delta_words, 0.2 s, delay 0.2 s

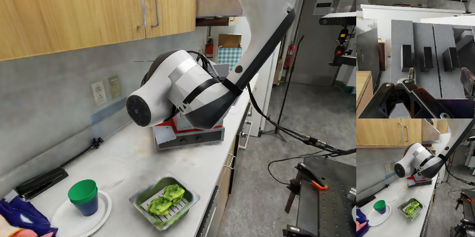R 65 225 640, 44 18 88, -3 98 -18, 68. Camera 545, -1 47 88, 100 3 0

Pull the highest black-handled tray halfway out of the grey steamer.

R left 15 down 5 away 12 tipaway 8 ccw 2 tipright 1 close 1
